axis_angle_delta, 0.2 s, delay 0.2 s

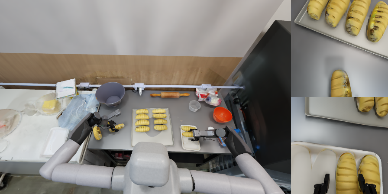R 331 -327 36, 23 57 -79, 96 0 28, 54. L 384 295 40, 21 -37 -90, -88 -47 -1, 65. Camera -60 29 1018, 62 2 -78, 3 -100 0

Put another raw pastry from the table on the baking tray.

right position: 0.0 0.0 -0.1; rotation: 0.18 -0.73 0.66 0.3; gripper: 4.1
left position: -0.2 0.1 -1.3; rotation: -0.70 0.72 -0.02 0.8; gripper: 5.9
